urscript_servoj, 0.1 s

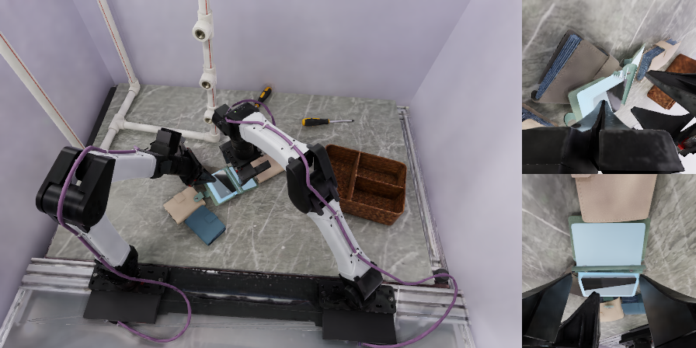R joints 45 141 129 -77 7 99, 340 50 65, 11 -7 -99, -81 -58 -5, 88. L joints -13 95 43 -4 25 -59, 317 129 50, 40 -52 -75, 46 -59 66, 0. Camera -180 -46 910, 52 2 -85, 7 -100 2
servoj([0.7782, 2.4556, 2.2518, -1.3352, 0.1265, 1.7300]) # right
rq_move(1) # right
servoj([-0.2353, 1.6623, 0.7515, -0.0626, 0.4296, -1.0216]) # left
rq_move(255) # left

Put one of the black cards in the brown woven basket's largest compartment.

servoj([0.7887, 2.4753, 2.2284, -1.3113, 0.1272, 1.7390]) # right
rq_move(0) # right
servoj([-0.2433, 1.6971, 0.7515, -0.0337, 0.4265, -1.0191]) # left
